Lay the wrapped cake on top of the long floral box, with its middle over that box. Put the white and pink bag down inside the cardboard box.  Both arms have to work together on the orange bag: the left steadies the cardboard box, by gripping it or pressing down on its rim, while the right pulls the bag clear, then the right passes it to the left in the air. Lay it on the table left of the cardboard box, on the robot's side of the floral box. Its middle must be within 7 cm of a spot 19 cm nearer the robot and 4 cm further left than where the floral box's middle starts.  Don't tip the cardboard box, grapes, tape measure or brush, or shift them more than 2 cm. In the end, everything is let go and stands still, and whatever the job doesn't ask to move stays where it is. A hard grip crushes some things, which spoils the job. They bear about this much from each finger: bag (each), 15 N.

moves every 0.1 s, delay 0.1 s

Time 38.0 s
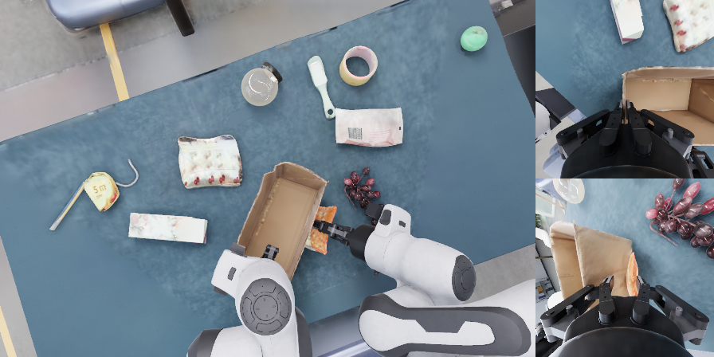C586 R533719232446582519577557472045e626589201 L497708209497600497536504593005e510574119

R504501499502499498500e497499500 L506502499
R504501500502500498500 L506502499
R504501500 L506502499
R504501499 L506502499
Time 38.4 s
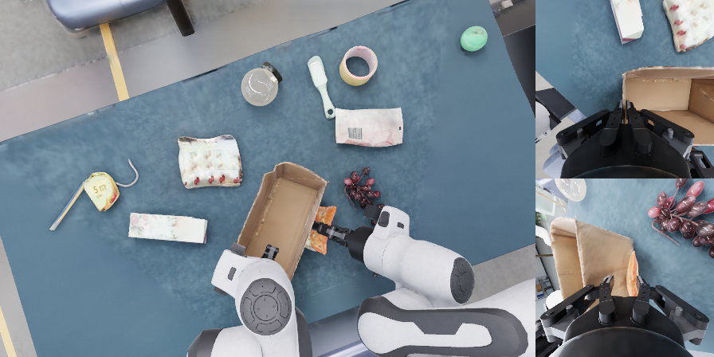C586 R533719232447582520578557474045e625589202 L497708209497600497536504593005e510574119

R502501498 L506502499
R501501498 L506502499
L506502499
L506502499
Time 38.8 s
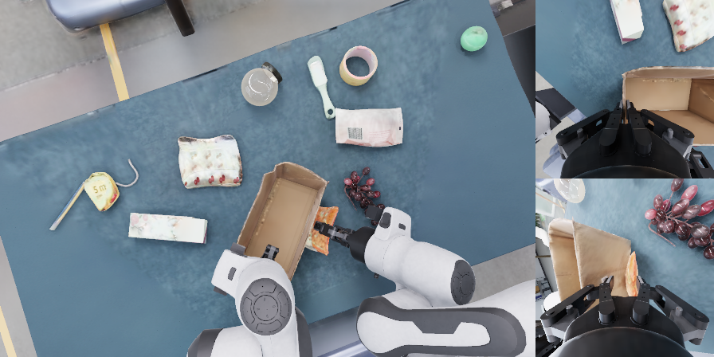C586 R534720232448583520578556474045e625589202 L497708209497600497536504593005e510574119

L506502499
L506502499
L506502499
L506502499
R501502500500500500489 L506502499
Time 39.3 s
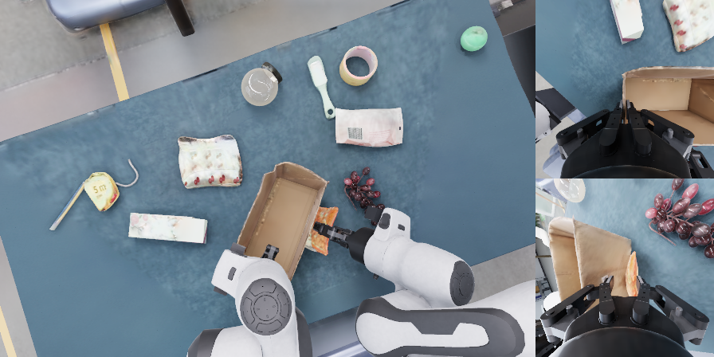C586 R534720232448583520579556474045e625589202 L497708209497600497536504593005e510574119

R501505500500500500489 L506502499
R502508500500500500490 L506502499
R501509499 L506502499
R499510499 L506502499
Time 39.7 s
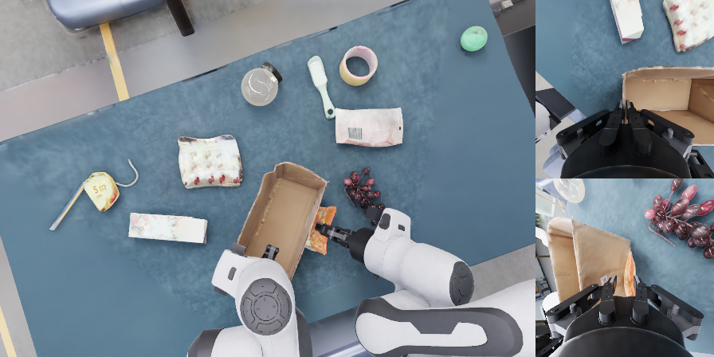C586 R535720232448583521579556474034e624589202 L497708209497600497536504593005e510574119

R497511500 L506502499
R496511500 L506502499
R494511501 L506502499
R492511503 L506502499
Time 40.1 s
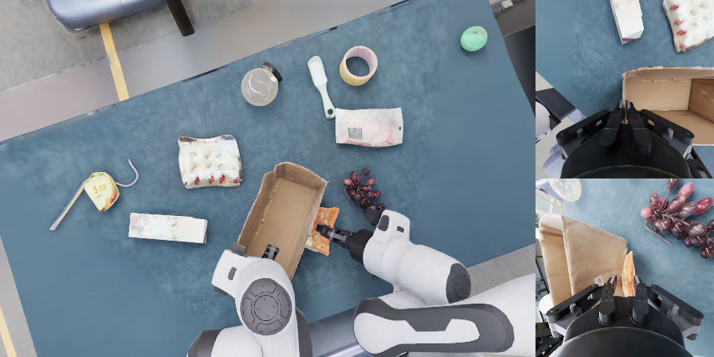C586 R535723231450584521580555474034e622590205 L497708209497600497536504593005e510574119

R491510505 L506502499
R490510506 L506502499
R489510507 L506502499
R490510508 L506502499
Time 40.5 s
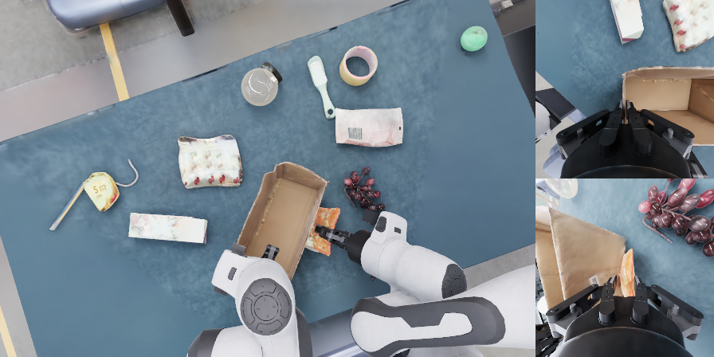C586 R535726230450584521580554474034e621593208 L497708209497600497536504593005e510574119

R491508508 L506502499
R492505507 L506502499
R493503507e501508508 L506502499
R493502507 L506502499
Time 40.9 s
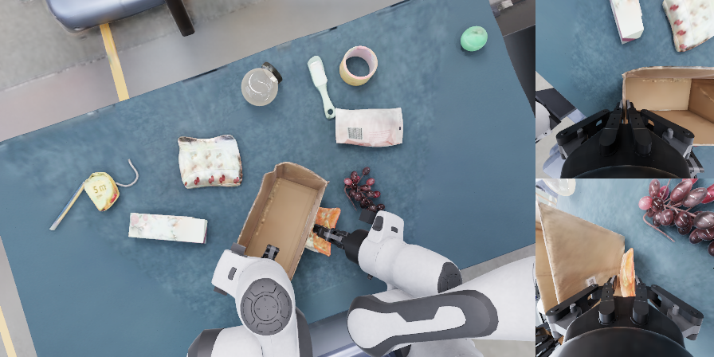C586 R534727230450584521580554474034e621595210 L497708210497600497536504593005e510574119

R493502507 L506502499
R493501508 L506502499
R493500507 L506502499
R495500504 L506502499
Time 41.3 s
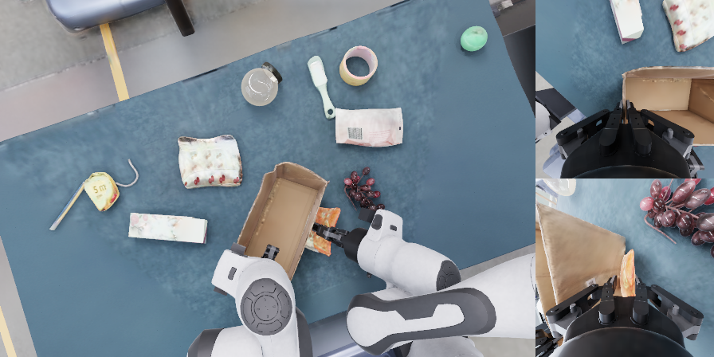C586 R534728231449584521580555475034e620596211 L497708210497600497536504593005e510574119

R496500501 L506502499
R498500499 L506502499
L506502499
L506502499
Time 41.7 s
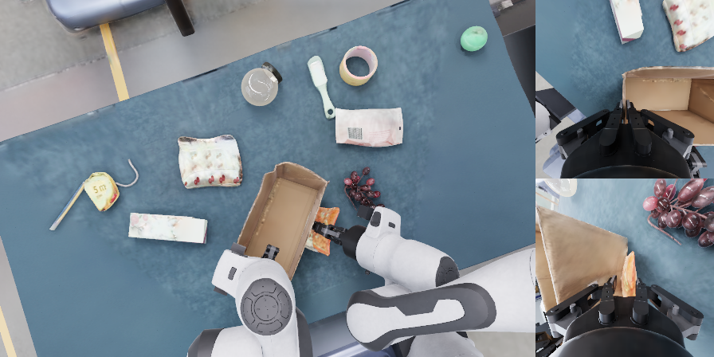C586 R532728232448583520578556474034e621597212 L497708210497600497536504593005e510574119

L506501499
L506502499
R504497498501500499480 L506502499
R508494497501499499480 L506501499
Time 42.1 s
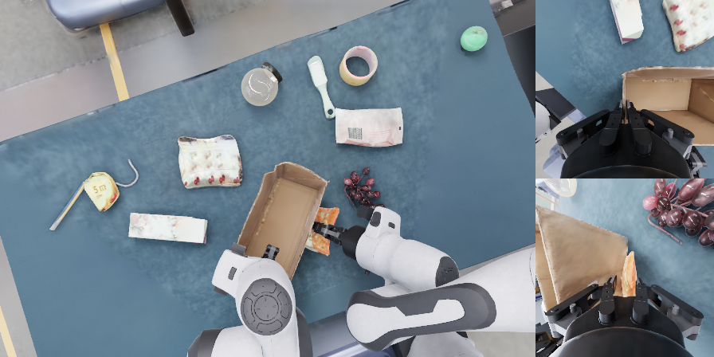C586 R532728232447583520578556473033e621597212 L497708210497600497536504593005e510574119

R511487496500499498483 L506501499
R515480494499500496500 L506502499
R519474493498500493500 L506502499
R523471493499500490500 L506501499
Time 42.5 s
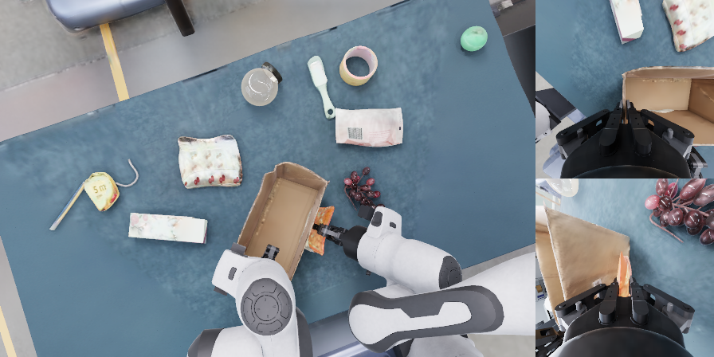C586 R532725232446582519577557473014e623595209 L497708210497600497536504593005e510574119

R527472493499500487500 L506501499
R530476492500500485500 L506502499
R529489493500500486500 L506502499
R529504493500501487500 L505502498
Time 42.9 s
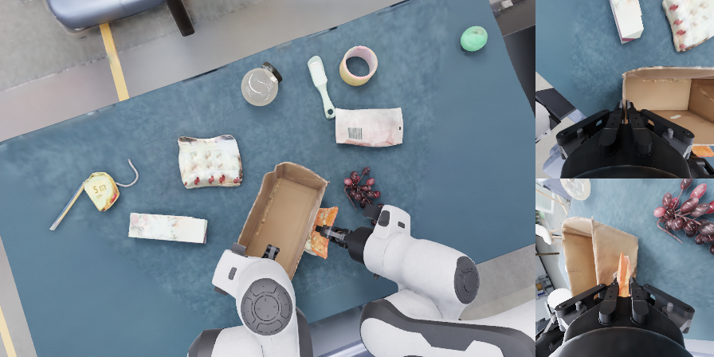C586 R532713231447583517579556473014e626584193 L497708210497600497536504593005e510574118

R527514492499502489500 L505502499
R521515492498502492500 L504501499
R517513492498501493500 L503501499
R516512493499501494500 L502501499
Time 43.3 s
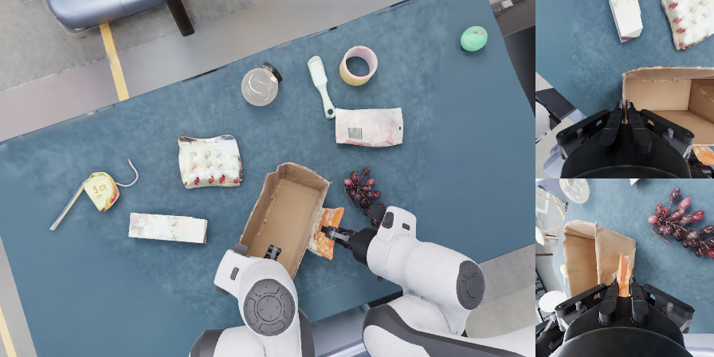C586 R535712231451586518581552473014e623579185 L498708209497600497537504593005e510574118

R515510495500501494500 L502501499
R511507498500500495500 L502501499
R507504500501500497500 L502501499
R502501502
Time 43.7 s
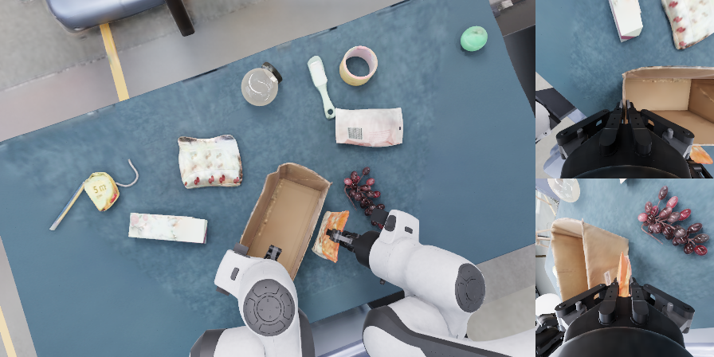C586 R539715229456588517583548472014e621578184 L498708209497600497537504593005e510574118

R500500501
R497499500
R497498500
R497498500
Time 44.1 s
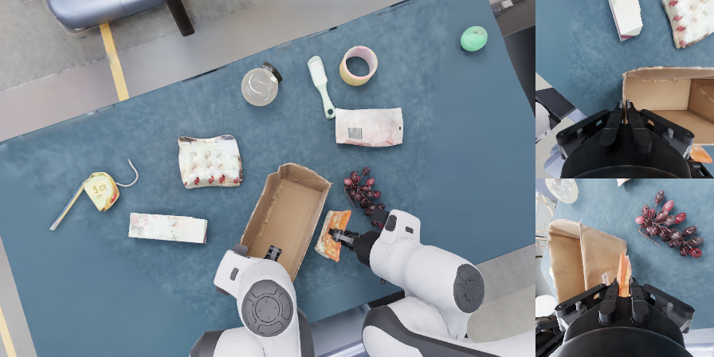C586 R540715230457589518584546472014e619577183 L498708209498600497538503593005e510574118

R497498500
R497498500
R497498500
R497498500
R497498500
R497499499
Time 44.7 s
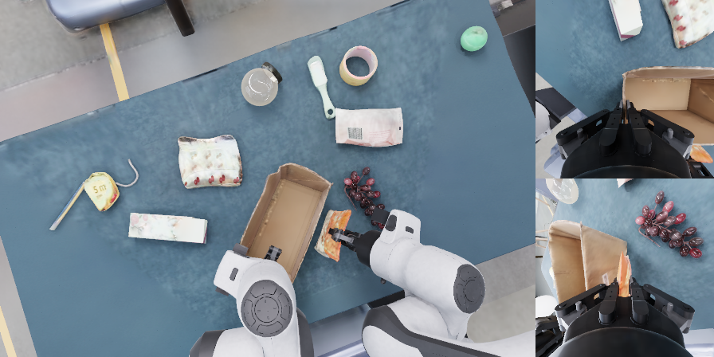C586 R540715230457588518584546472014e619577183 L498708209499600497538503593005e510574118

R497499499
R497499499
R497499499
R498499500
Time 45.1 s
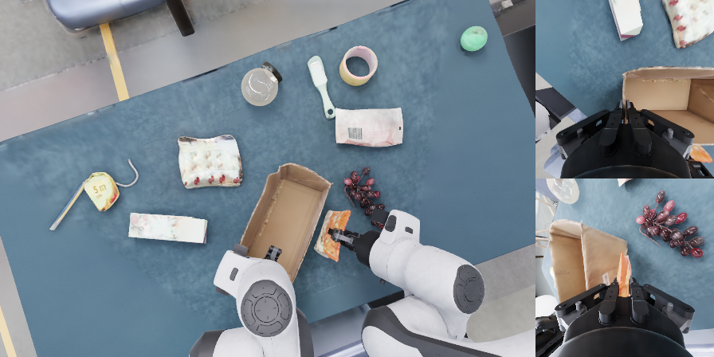C586 R539715230457588518584547472014e620577183 L498708209499600497538503593005e510574118

hold
hold
hold
hold
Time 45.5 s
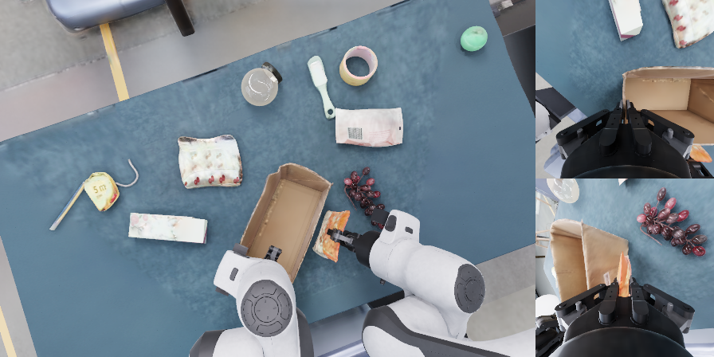C586 R539715229456588518583548471014e621578184 L498708209499600497538503593005e510574118

hold
R504491499494503501500 L500501501500500500540
R507483498489507502500 L500501501500500500540
R508479497485509503500 L500486501500500500540
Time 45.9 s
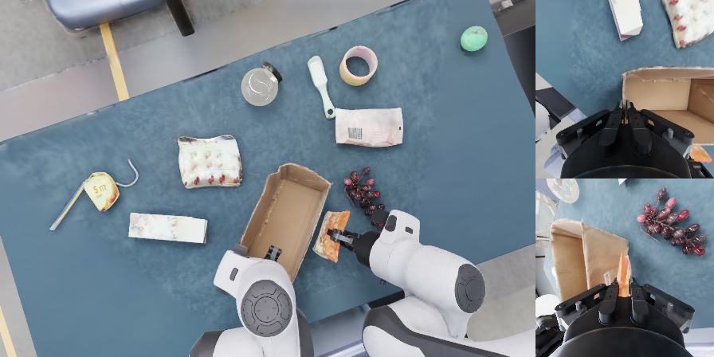C586 R539714229456588516583547470014e621578182 L498708209499600497538503593010e510574118

R510478499485511503500 L500469502500500500534
R511480499485511503500 L498453504501500501522
R508486496488509502500 L495452507503501503510
R507487493487509502500 L497445507505497502500
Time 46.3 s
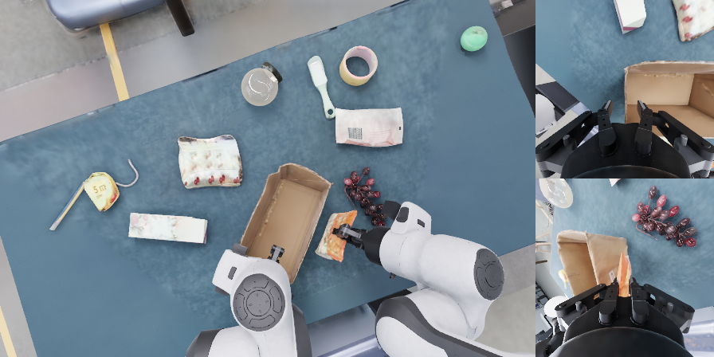C586 R541708230454588509579546459014e627576172 L500705208504600492537506593050e510574117

R507487491485510502500 L500442504505494500500
R508487490485510501500 L501442501505492498500
R509483490483512502500 L504444501505489494500
R510481488481513502500 L508449500505486491500
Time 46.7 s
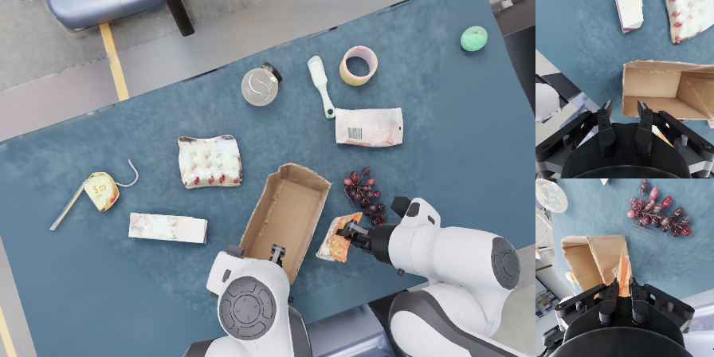C586 R541703229450587503573544447014e632576166 L503693209512599493532503595050e513575109

R509479486479513502500 L511455500505483488500
R509478485478514502500 L513460499504481487500
R507479483477514501500 L513464499504480486500
R506480482477514500500e509503477 L514465498503479486500
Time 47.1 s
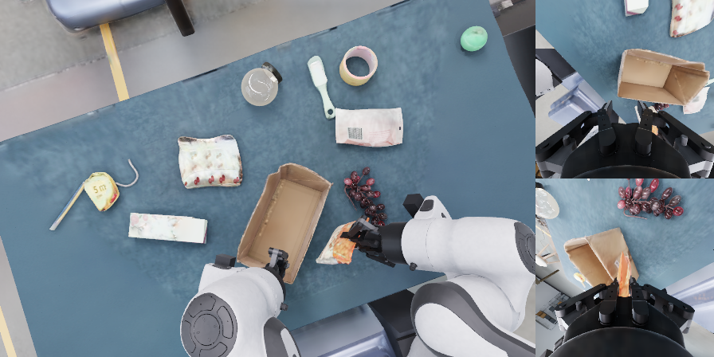C586 R542695226445583494563536431014e638577159 L508682209530595497517497599050e514576103

R503482480477514500500 L515466498503478486500
R501483480477514500500 L515468496502478486500
R499484479477515500500 L515469494502478486500
R498484478476515500500 L514469493502478486500
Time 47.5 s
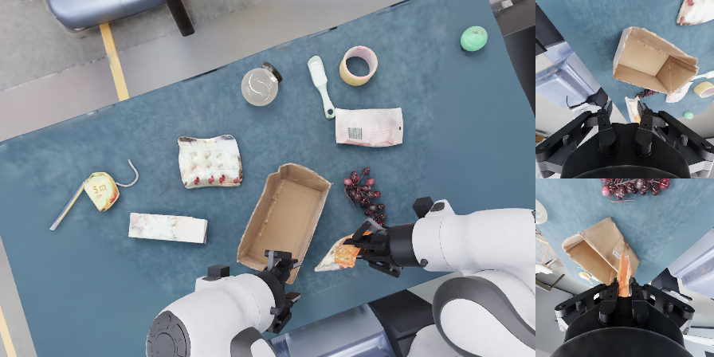C586 R541687223440578485552524418014e642579154 L514675211550587505497496600050e513576100

R498484478476515500500 L516471492501478486500
R498483478476515501500 L517472492501478486500
R500490483481511499500 L523483495501479488500
R503497487487507498500 L527493497501482490500
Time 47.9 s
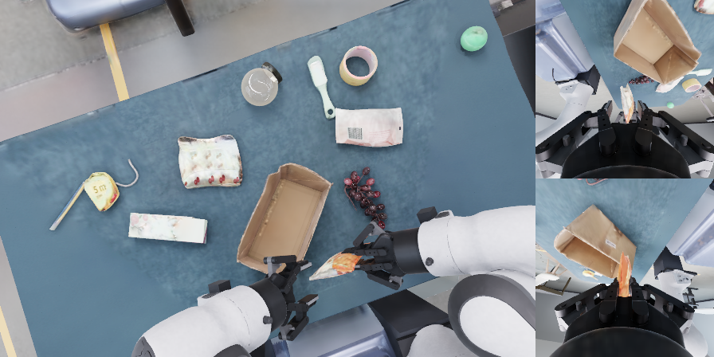C586 R539681218434572478541509409014e646581152 L520669211564575516477499597050e513577095

R504502490491504496500 L519498496501487496500
R505506492493503495500 L515506498501491501500
R505507492494502495500 L511509501501493504500
R505507493494502495500 L510510503502495505500
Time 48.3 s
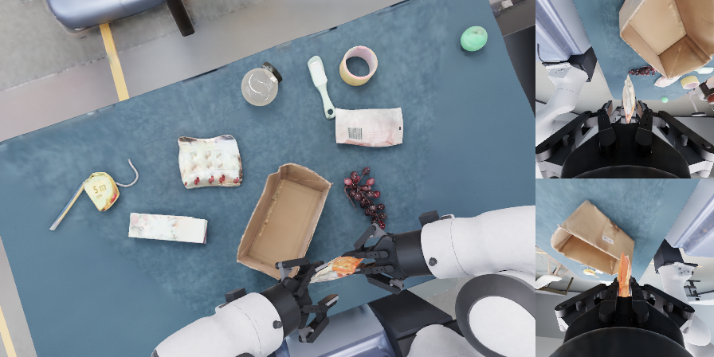C586 R538679217432570476538505408014e647581150 L528669211570568522467503594050e513578092

R505507494495502495500 L507507503501496506500
R505508496497501496500 L505507503501497505500
R504508498499501497500 L504507505501497505500
R503508499 L504507505501497504500
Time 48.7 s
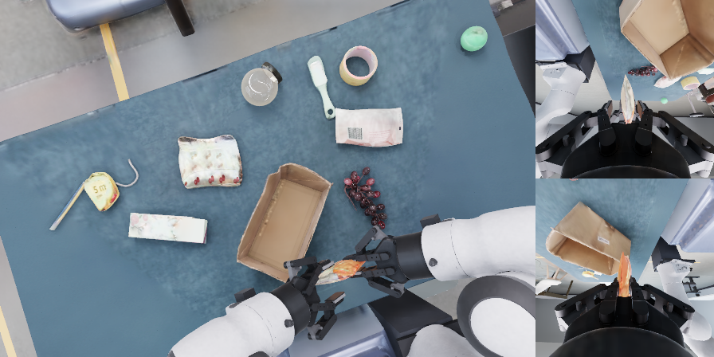C586 R539678215433570474536501407014e646581149 L531672212569568524466502594050e514579091

R503508500e491495500 L505508505501497504500
R502506501e490495500 L505508505500498504500
R501504502 L504508505501498504500
R500502502 L504508506501498504500
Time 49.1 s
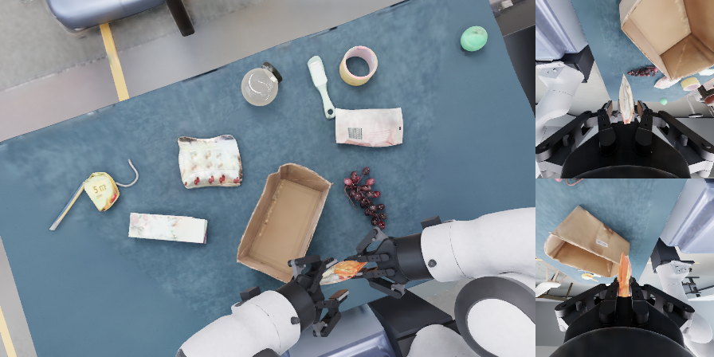C586 R540680215435571474536499407014e645581149 L533674212568569525465502594050e514578092

R498500502 L503505506501498503500
R498498502 L501503505501499503500
R498497502 L499501505502499503500
R499498502 L498499505502499504500e507503497
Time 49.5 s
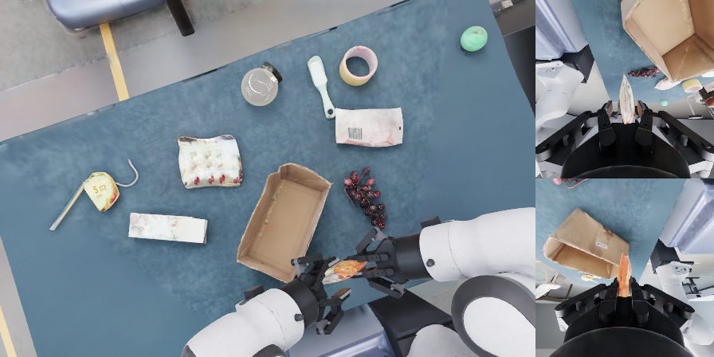C586 R540681215435572474536499407014e644580149 L534676212568569524464503593050e513578094

R499498502 L498498505502499504500
R499498502 L498498505502499504500
R500498502 L498498505502499503500
L497497504502499502500
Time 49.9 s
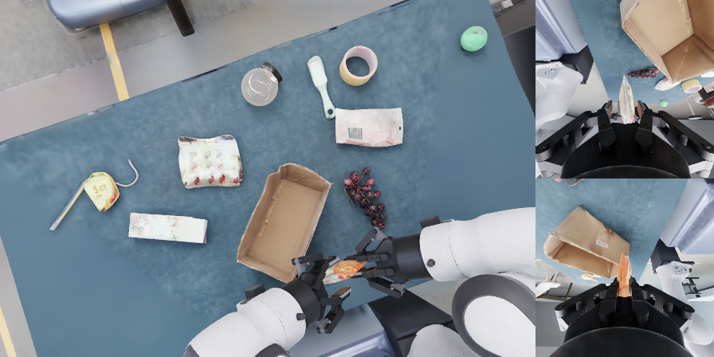C586 R540681215434571474536500407014e644580149 L535677213567570525464502593050e513578094

L497497502
L497498501
L497498500
L498498499
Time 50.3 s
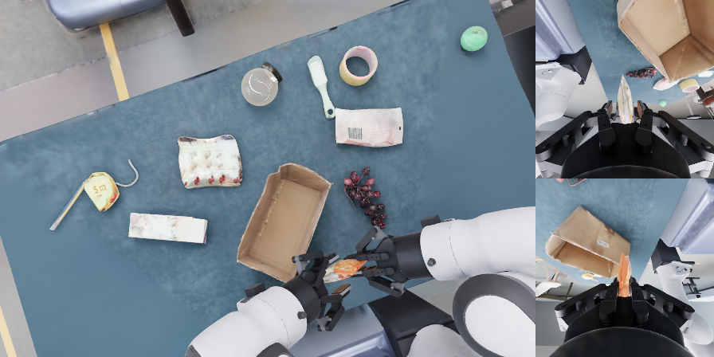C586 R540680215434571475536500407014e644580149 L534676214566570526463500593050e514578094

L499498498
L500498498
L500498497
L500499497
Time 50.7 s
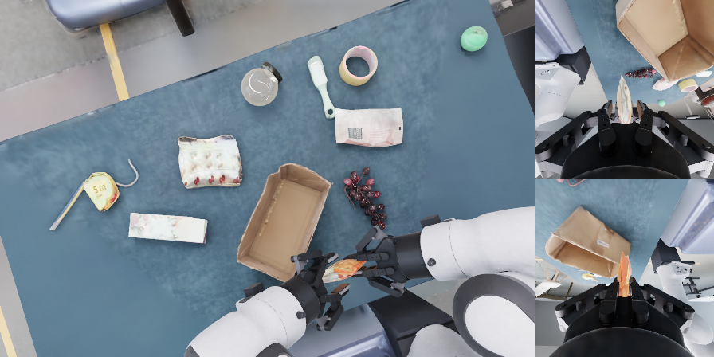C586 R540680215434571475536500407014e644580149 L534676214566570526463500593050e514578094

L500500497
L500501497
L500502497
L500502497
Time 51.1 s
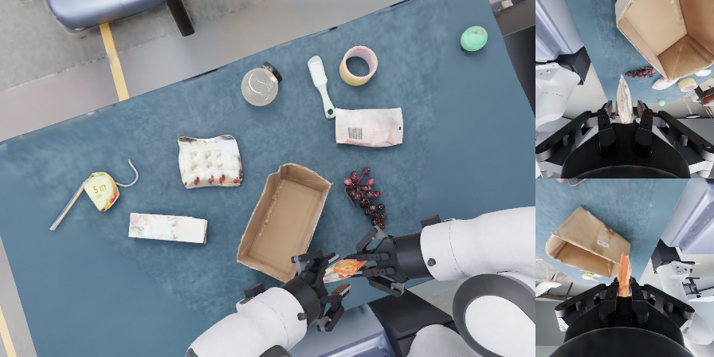C586 R540680215434571475536500407014e644580149 L534676214566570527463499593050e515578093

hold
hold
hold
hold
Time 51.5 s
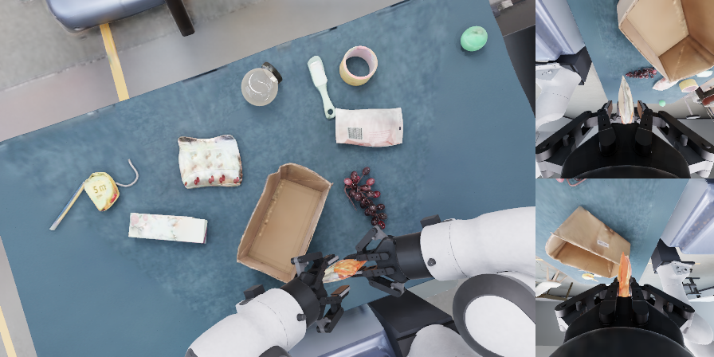C586 R540680215434571475536500407014e644580149 L534676214566570526463500593050e515578093

hold
L500499501500500500464
L500499501500500500464
L500499501500500500464
L500499501500500500479
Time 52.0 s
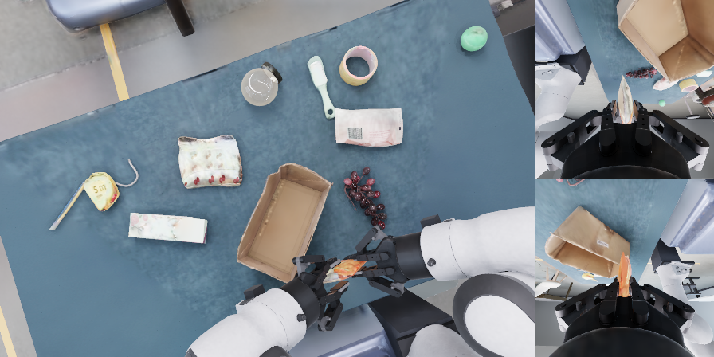C586 R540680215434571475536500407014e644580148 L534676214566570526463500593028e515579093

L500499500500500500494
hold
hold
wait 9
R500501500500500500540
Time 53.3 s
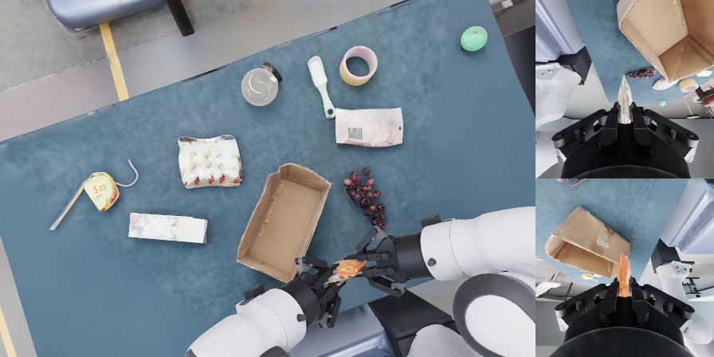C586 R540680215434571475536500407014e644580148 L534676214566570526463500593014e515579093

R500501500500500500540
R500501500500500500540
R500501500500500500540
R500501500500500500540
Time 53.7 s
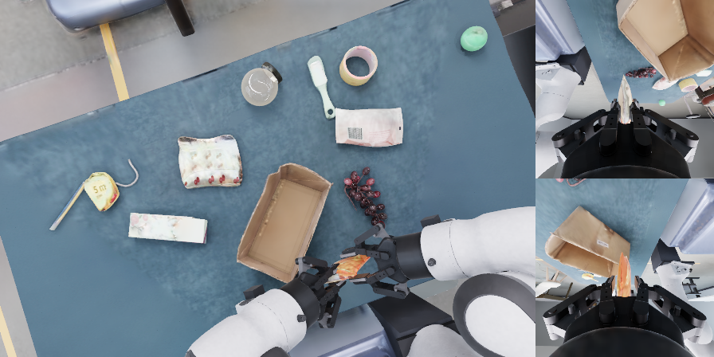C586 R540680215434571475536500407045e644580148 L534676214566570527463499593014e515579093

R500501500500500500533
R500501500500500500522
R500501500500500500510
hold
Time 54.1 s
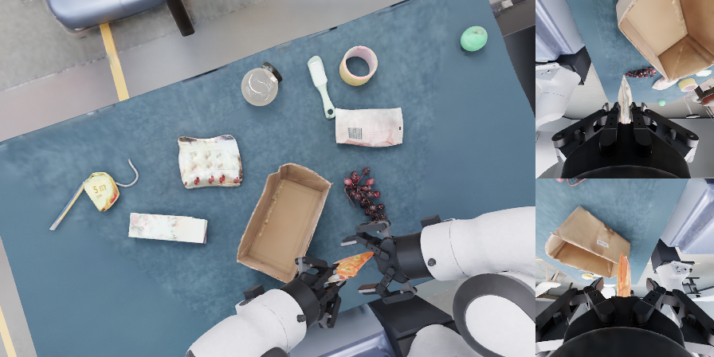C586 R540680215434571475536500407084e644580148 L534676214566570527463499593014e515579092

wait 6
R508490503
R517481507
R526472512500500499500 L489501493505506501500
R532464517 L477501485511511502500
R531469524501504497500 L467501477517516502500
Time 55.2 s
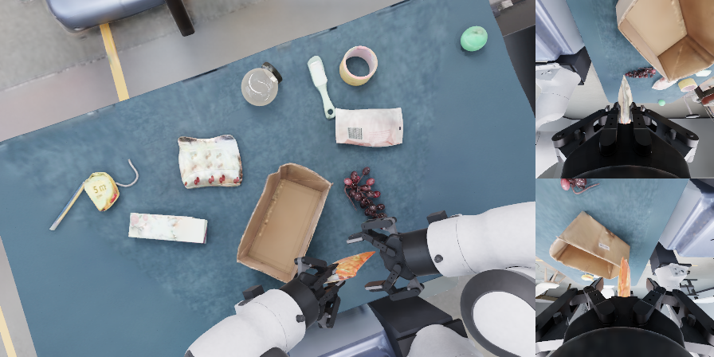C586 R544679218436572474538500407084e643580147 L533676213566570527464498593014e515579092

R527476529502505495500 L461501471520518502500
R519491532502507492500e497498503 L460500468522518503500
R513502534502507490500e489493514 L461498468522519503500
R509513537502507488500 L461497468523519504500
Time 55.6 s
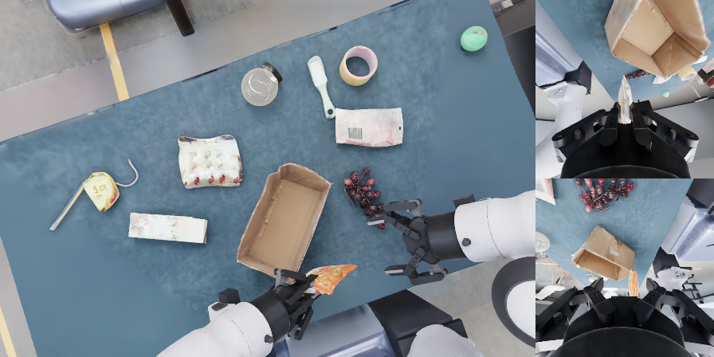C586 R551674227438576479534502406084e643580144 L522677207569566527480481596014e513579090

R506520541502507486500 L460497470523519503500
R504524543502507485500 L458498471523518503500
R504525545502507484500 L457500472523518503500
R504524546502508484500 L456502474523518503500
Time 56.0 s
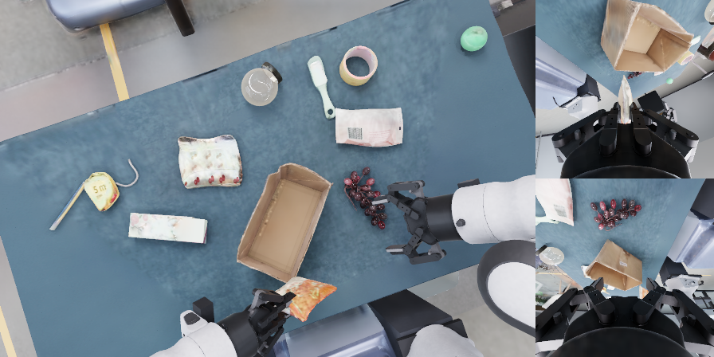C586 R554679237445582486529503404084e637577150 L511677199573563528499461592014e512580087

R504523546502508485500 L455504475523518502500
R502515535501506489500 L468503483517513501500
R502514534501506489500 L468506485516513501500
R502514535502507489500 L465509486516515501500
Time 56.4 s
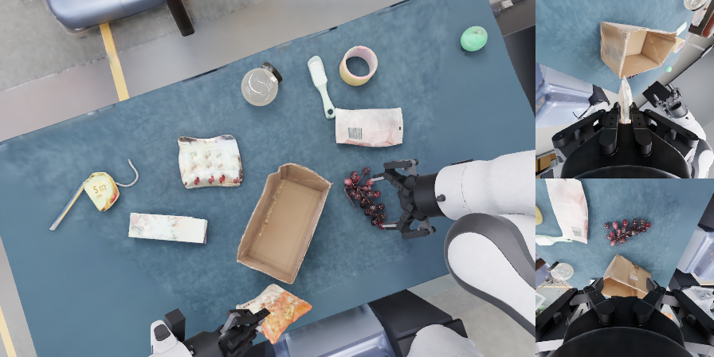C586 R555687248455589491524503403084e625573159 L499677192574560529513444582014e511579088

R501510529502507491500e477498520 L470509489513513500500
R502512531502507491500 L464511491514513499500
R502513533502507490500 L460512492515515499500
R502511530502506492500 L463511493513514498500
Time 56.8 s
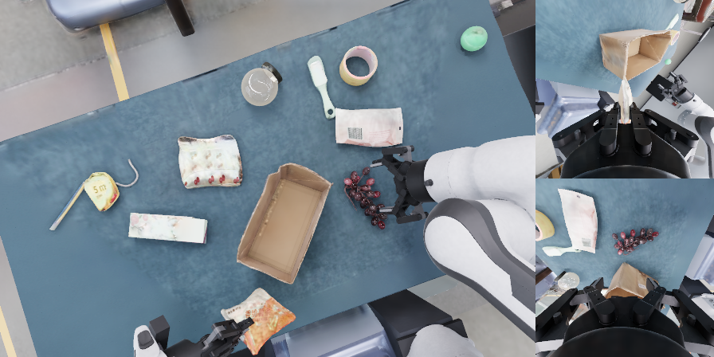C586 R556691255462593496521504402084e617572164 L491679188576559529524434571014e508577092

R502512532502507491500 L459513494513514498500
R501514533502507490500 L456516495514514498500
R500512531502507491500 L458516495513514498500
R500513532502507491500 L455518495514514498500
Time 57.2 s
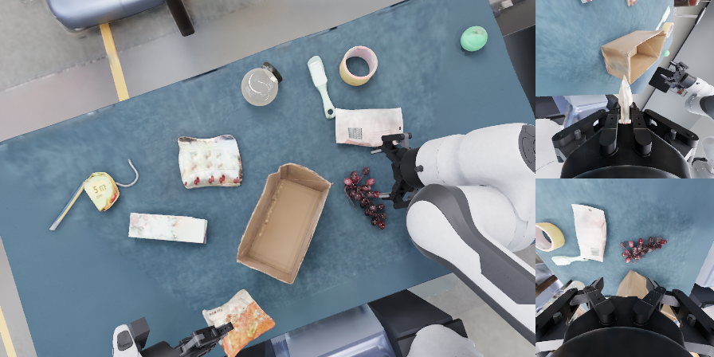C586 R558695263470595500518505402084e609573169 L481683185578557527534426559014e499573101

R500514533502508491500 L453520495514514498500
R499513532502508492500 L454521495514514498500
R499514533502509492500 L453522495514514498500
R498514534503509492500 L452523495514515499500
